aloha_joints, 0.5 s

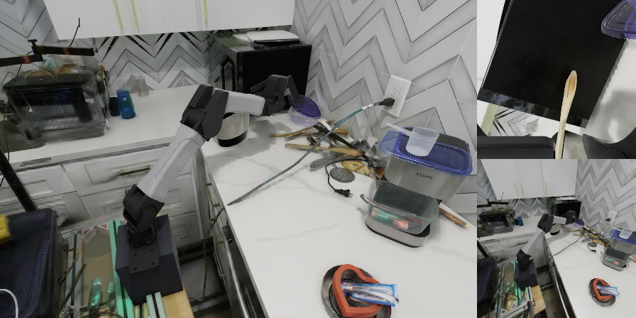R joints 27 144 122 10 -49 56, 491 427 173, 22 97 -13, 39 -21 -90, 73. Camera 113 -496 563, 25 78 -57, 95 -32 -1
[0.480, 2.513, 2.137, 0.171, -0.858, 0.974, 0.99]

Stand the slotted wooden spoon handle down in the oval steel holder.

[0.524, 2.733, 2.243, 0.493, -0.844, 1.423, 0.99]
